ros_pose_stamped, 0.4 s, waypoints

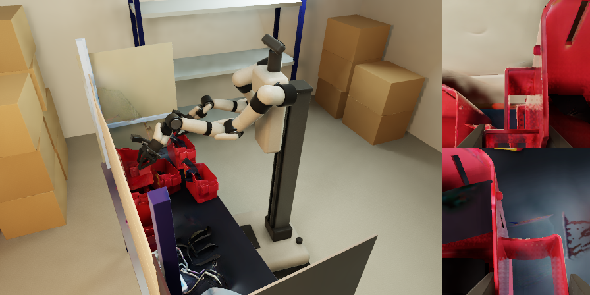R 473 -252 153, 76 14 -63, 19 -98 1, 40. L 681 151 266, 72 30 -63, 22 -96 -20, 31. Base. Camera 627 1319 1124, -21 -80 -56, -97 26 0
right_pose: {position: {x: 0.4733, y: -0.2518, z: 0.1534}, orientation: {x: -0.899, y: -0.087, z: -0.426, w: 0.038}}
right_gripper: {position: 0.0397}
left_pose: {position: {x: 0.6810, y: 0.1514, z: 0.2655}, orientation: {x: -0.902, y: -0.060, z: -0.406, w: 0.137}}
left_gripper: {position: 0.0312}
base: {forward: 0.0000, left: 0.0000, turn_left: 0.000}

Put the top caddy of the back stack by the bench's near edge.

right_pose: {position: {x: 0.4709, y: -0.2510, z: 0.1477}, orientation: {x: -0.900, y: -0.088, z: -0.424, w: 0.039}}
right_gripper: {position: 0.0000}
left_pose: {position: {x: 0.6823, y: 0.1500, z: 0.2494}, orientation: {x: -0.901, y: -0.076, z: -0.412, w: 0.114}}
left_gripper: {position: 0.0000}
